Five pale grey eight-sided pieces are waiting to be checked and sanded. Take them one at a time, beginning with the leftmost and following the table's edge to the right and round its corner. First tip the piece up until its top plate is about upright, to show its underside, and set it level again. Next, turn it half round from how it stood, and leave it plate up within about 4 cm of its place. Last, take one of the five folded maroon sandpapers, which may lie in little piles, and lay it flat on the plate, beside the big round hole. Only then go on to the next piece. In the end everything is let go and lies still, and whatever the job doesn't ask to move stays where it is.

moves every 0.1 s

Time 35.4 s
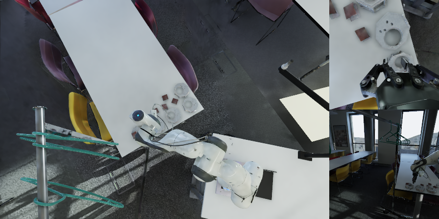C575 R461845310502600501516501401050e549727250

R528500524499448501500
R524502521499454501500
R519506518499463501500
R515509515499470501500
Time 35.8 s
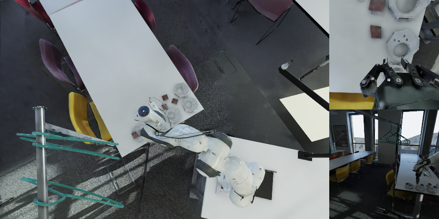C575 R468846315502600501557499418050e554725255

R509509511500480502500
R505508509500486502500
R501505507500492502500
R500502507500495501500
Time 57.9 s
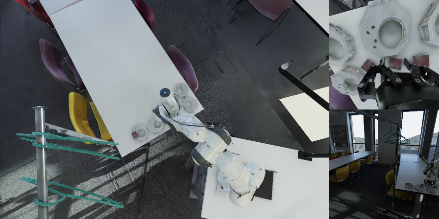C575 R499861349504600499406503465068e554735264

R490507509501501503500
R491507508501501503460
R492506507501501503460
R493506506501501503460
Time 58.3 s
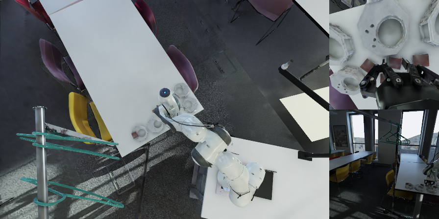C575 R499861349503600499406503465049e554735264

R494505505500501503460
R494505505500501503460
R495505505500501502465
R495505505500501502466
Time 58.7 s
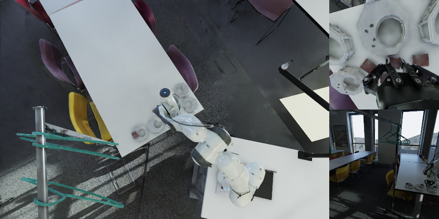C575 R498861349503600500406502465034e554735264

R495505505500501502466
R495505505
R497505504
R498504503
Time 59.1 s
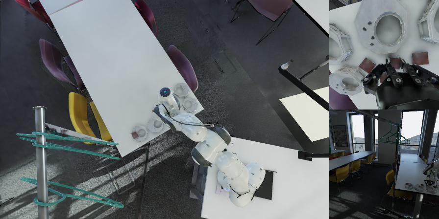C575 R497861350501600499406501466034e554736264

R499504501
R500504500
R500504499
R500504499
R500497499
R500490499
R501475499
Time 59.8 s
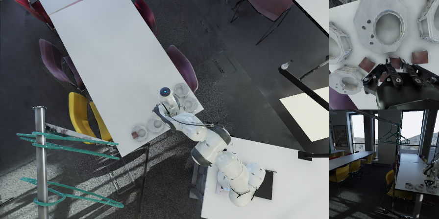C575 R497861351500600500406500466034e554736265

R501461499
R502451494
R503445489499498499490
R500454473498495497490
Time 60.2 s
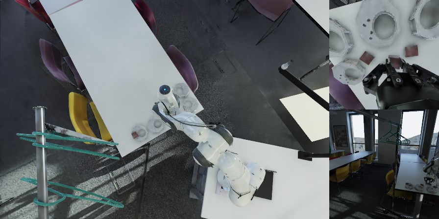C575 R493851353497600501406498466034e555732263

R497466458498491496490
R488480435499486495490
R481488419499482495490
R478491411499479496490
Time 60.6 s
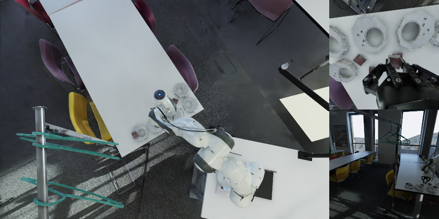C575 R485847338498600499411498455034e554727257

R478490412500479497490
R484489422501480498490
R489488432501482498490
R496489446502485498490
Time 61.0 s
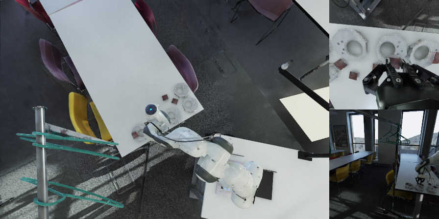C575 R475847317499600499419498442034e553722249

R500491457502487498490
R505495470502490498490
R509498480501493498490
R512501488501495498490
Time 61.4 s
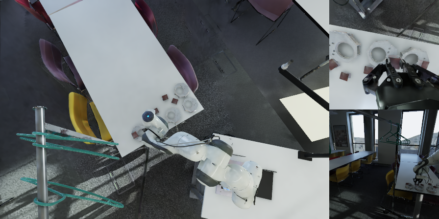C575 R471848307499600498424498434034e552721245

R513503493502496498490
R512505496502497498490
R511506496502497498490
R510506496502497498490
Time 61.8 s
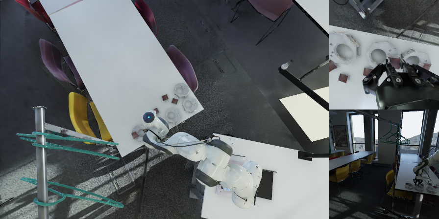C575 R472850306499600499425498434034e552721245

R509505497502497498490
R509502497501497498490
R509499497501497498490
R508497497501497498490
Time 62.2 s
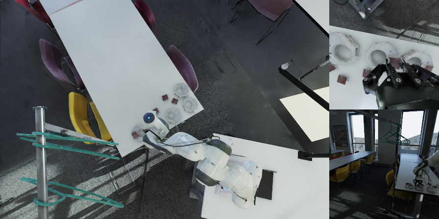C575 R472852306499600499425499434034e551722246

R508496498501497498490
R508496498501497498490
R507496497
R507496497
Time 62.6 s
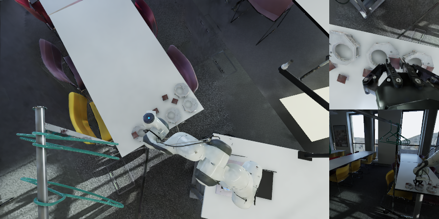C575 R472852306500600499426500433034e551722246

R506495497
R505495497
R504496498
R502497500
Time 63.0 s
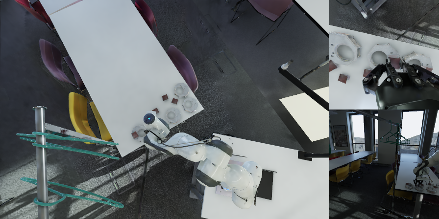C575 R474851305501600500427500432034e552720245

hold
hold
hold
hold
hold
